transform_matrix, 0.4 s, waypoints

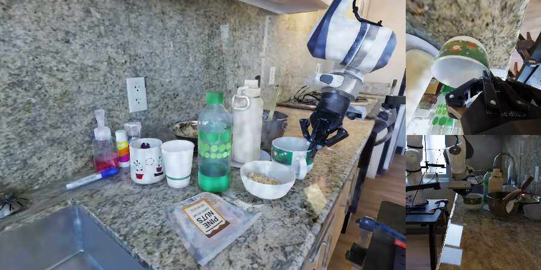R 361 -190 82, 12 47 -87, -98 17 -5, 6. Camera 207 445 330, 62 -72 -32, -76 -65 0
matrix: -0.127 -0.984 0.124 0.361 -0.864 0.172 0.474 -0.190 -0.488 -0.047 -0.872 0.082; gripper: 0.006

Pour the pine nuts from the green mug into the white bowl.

matrix: -0.130 -0.983 0.129 0.360 -0.866 0.176 0.468 -0.192 -0.483 -0.051 -0.874 0.080; gripper: 0.000
